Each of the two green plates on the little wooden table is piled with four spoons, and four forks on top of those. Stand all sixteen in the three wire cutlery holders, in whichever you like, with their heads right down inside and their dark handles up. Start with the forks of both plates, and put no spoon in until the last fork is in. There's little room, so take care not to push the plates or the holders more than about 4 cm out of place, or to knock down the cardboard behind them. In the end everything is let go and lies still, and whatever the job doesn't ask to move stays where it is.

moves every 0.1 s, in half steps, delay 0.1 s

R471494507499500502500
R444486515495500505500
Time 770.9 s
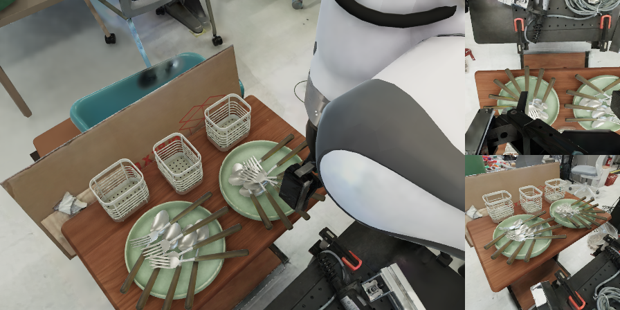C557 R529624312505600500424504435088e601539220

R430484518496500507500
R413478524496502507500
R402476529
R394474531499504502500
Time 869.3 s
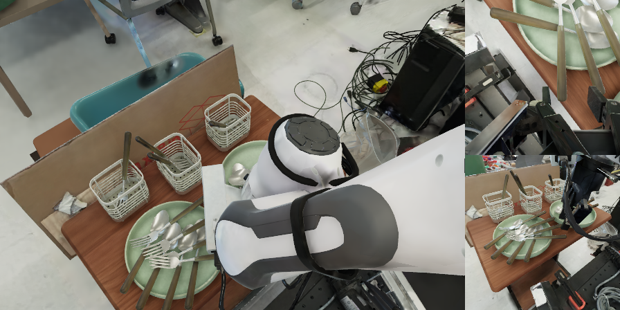C557 R501682314476597498491500600045e570537255

R502498501
R502498501
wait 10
R500526502500500500494
R499548504500500500494
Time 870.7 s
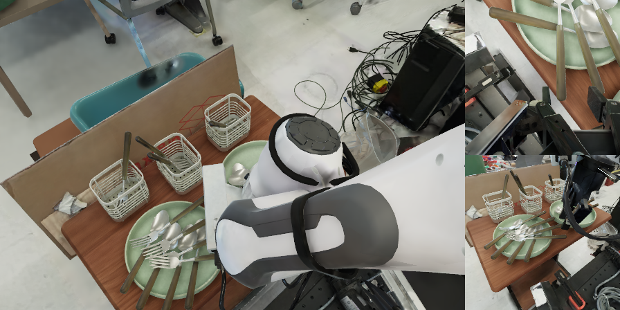C557 R501682314476597498491500600044e569537256

R499562504
R501570504
R499568504
R495558505
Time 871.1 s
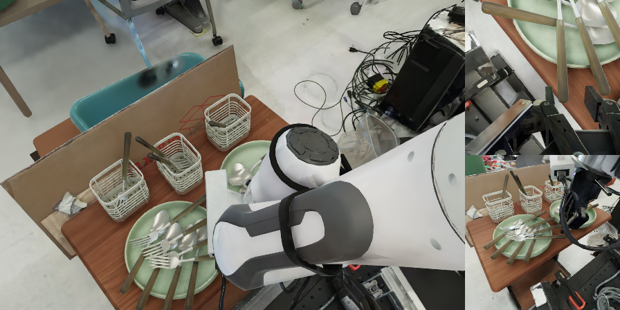C557 R502688314476597498493500600039e566539259

R491546504
R490538502
R490534502
R492532502
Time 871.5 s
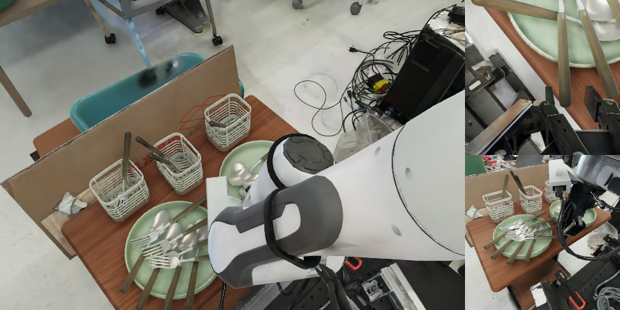C557 R502693314476597498493500600039e562541264

R494528501
R496528499
R497526497
R497524497
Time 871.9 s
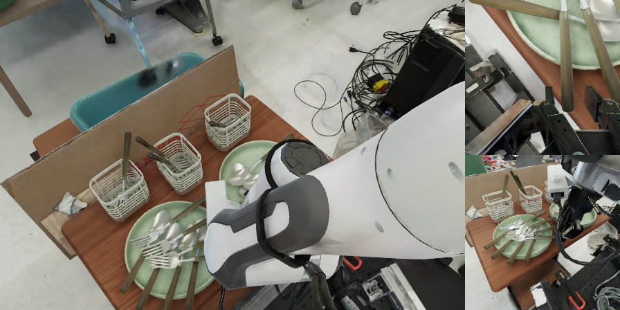C557 R501696314476597498493500600039e560542266

R498518499
R499514502
R499512504
R499510504
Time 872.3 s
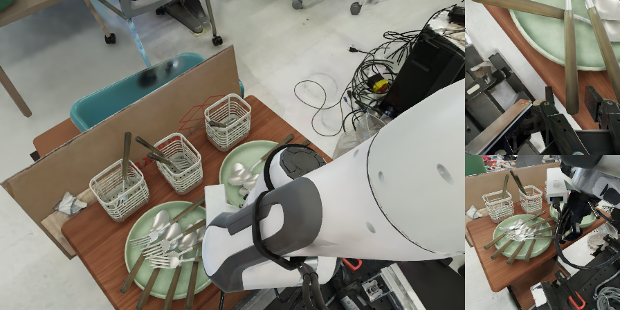C557 R501697313476597498493500600039e559543267

R499510504
R499510504
R499508504
R499506502
